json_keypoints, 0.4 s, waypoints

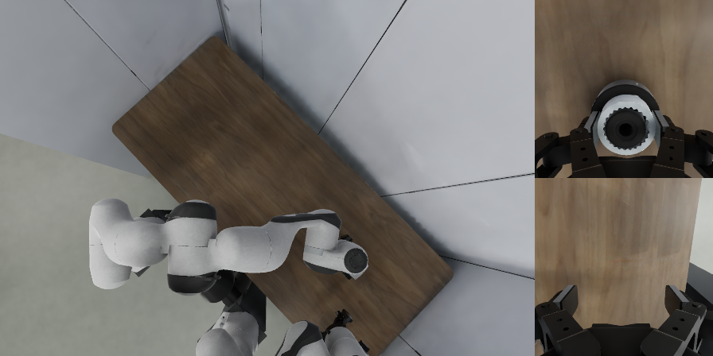R 275 -419 142, 0 0 -100, -100 -4 0, 80. L 468 -268 49, 0 0 -100, -100 -1 0, 47. Camera 384 -1 1290, 7 7 -99, 72 -70 0
{"right": {"points": [274.4, -419.0, 262.0, 324.8, -416.9, 142.2, 225.2, -420.9, 141.7]}, "left": {"points": [467.6, -267.6, 168.9, 434.2, -267.9, 48.9, 501.1, -267.5, 49.0]}}

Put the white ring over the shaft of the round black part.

{"right": {"points": [275.3, -419.2, 261.1, 325.1, -417.0, 141.0, 224.8, -421.1, 141.3]}, "left": {"points": [468.3, -267.0, 168.0, 418.3, -267.4, 48.1, 518.1, -266.5, 48.0]}}
